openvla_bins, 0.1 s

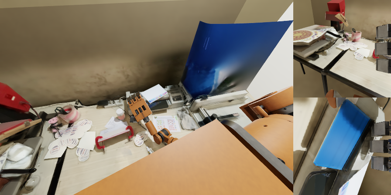R -90 100 836, 2 33 94, -35 88 -30, 76, tips -131 -43 140, -176 -127 126, -156 -160 127, -131 -186 115. L -260 525 224, -82 28 50, -13 -94 32, 93, tips -132 47 138, -185 153 123, -160 181 122, -131 205 111. Base. Head -25 48. Camera 783, 0 -65 -76

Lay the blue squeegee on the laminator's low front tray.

129 129 126 128 128 128 168 128 128 128 128 128 128 128 128 128 128 128 128 128 128 128 128 128 128 194 128 128 128 128 128 128 128 128 128 128 128 128 128 128 128 128 128
